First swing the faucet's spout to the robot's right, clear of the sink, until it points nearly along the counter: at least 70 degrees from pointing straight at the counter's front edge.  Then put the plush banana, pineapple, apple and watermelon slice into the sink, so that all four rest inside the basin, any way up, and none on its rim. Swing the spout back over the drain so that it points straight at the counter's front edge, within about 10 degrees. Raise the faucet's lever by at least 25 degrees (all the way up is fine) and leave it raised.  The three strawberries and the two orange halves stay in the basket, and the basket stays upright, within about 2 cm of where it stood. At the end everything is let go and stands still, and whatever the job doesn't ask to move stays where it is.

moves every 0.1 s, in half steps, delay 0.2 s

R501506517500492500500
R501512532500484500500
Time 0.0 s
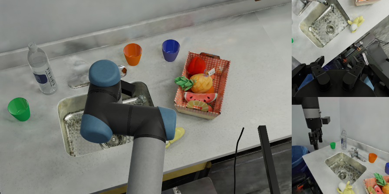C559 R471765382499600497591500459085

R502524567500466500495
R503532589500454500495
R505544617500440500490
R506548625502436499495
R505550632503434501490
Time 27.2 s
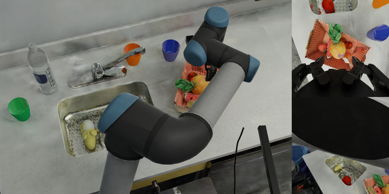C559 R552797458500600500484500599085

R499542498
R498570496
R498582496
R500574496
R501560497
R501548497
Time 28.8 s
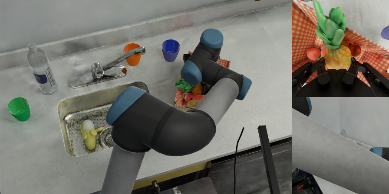C559 R552822458500600500485500599066

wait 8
R500480500
R500460500
R500418500
R500390500
R490368498
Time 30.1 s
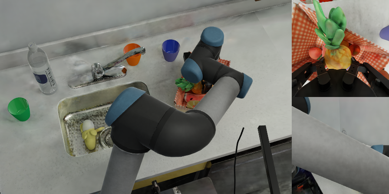C559 R551818457500600500485500599066

R479368492502504499490
R430406472502522499490
R392446455502542499490
R360480443502552499490
R357486442502550499490
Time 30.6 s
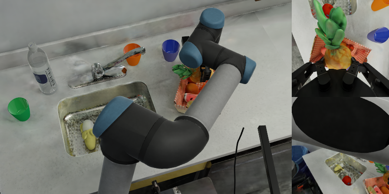C559 R544795454500600499493501600066

R355490441502548499490
R356492440502548499490
R356492440502550499490
R356494440502548499490
R356498440502550499490
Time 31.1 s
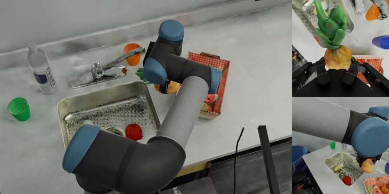C559 R515794442500600499528501596066

R356504440502550499490
R362526442502552499490
R367544444502552499490
R379572447502552499490
R385584451502550499490
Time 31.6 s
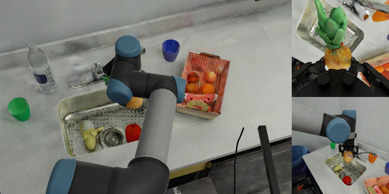C559 R480797427500600499567501574066

R406608462502550499490
R418620469502552499490
R452638487500534500490
R472646497500516500490
R502650514
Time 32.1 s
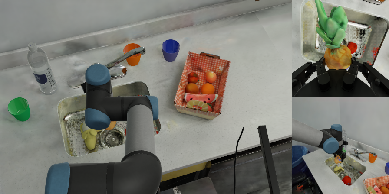C559 R458820418500600500591500542066

R515648519
R524638524
R523630522
R516600517
R511574510
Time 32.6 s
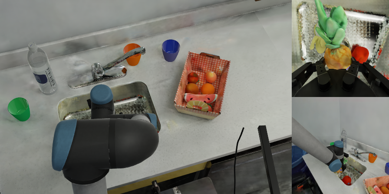C559 R459853421500600500592500539066

R505548506
R504540505
R502522504502500499519
R502508504502500499519
R501498502500500500519
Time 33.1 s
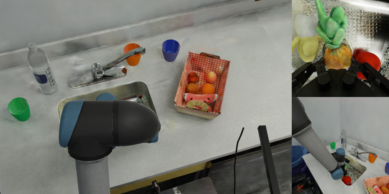C559 R461869422500600499592500539066

R501498502501498502514
hold
hold
hold
hold
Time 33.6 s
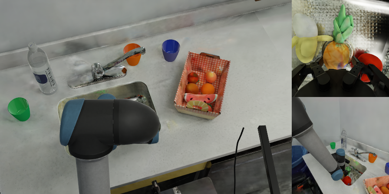C559 R461869423500600500592500539085

hold
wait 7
R500482500
R500462500
R500422500
R499396498
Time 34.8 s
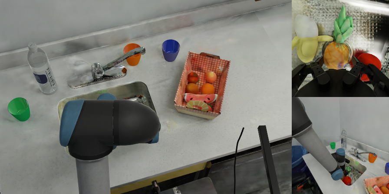C559 R461867423500600500592500540085

R500368500500502500494
R503358501500502500494
R521356508500492500491
R542360514500484500500
R572376522498468501494
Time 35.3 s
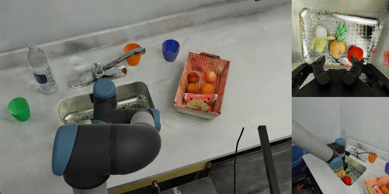C559 R462841423500600500592500539079

R589388527496458502500
R604402532496452502494
R607404533496452502500
R612410535496452502494
R615414536496450502500
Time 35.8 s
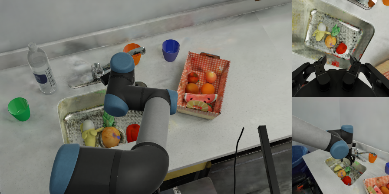C559 R480814428499600498577502563071

R625432538496450502494
R631446537496450502500
R639470540496448502494
R640486542496448502500
R643508543495450502494
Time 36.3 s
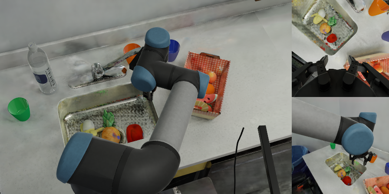C559 R508797437499600495547505588064

R643518543495452502500
R632524539495456502494
R620522536496460502500
R588518524496472502500
R563514518498480501500
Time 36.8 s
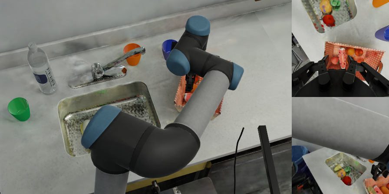C559 R539798446500600493510507599056

R529510506498490501500
R512508503
R502506499
R500506500
R500506500
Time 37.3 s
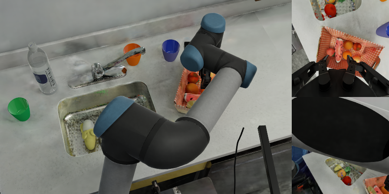C559 R549800449500600492498508600055

R500506500
hold
hold
hold
hold
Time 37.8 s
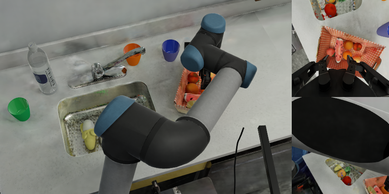C559 R549800449500600491498509600055

R500518500
R501536497500502500500
R504568494500504500500
R505590491500506500500
R505590491
R504576494500504500500
R502556495
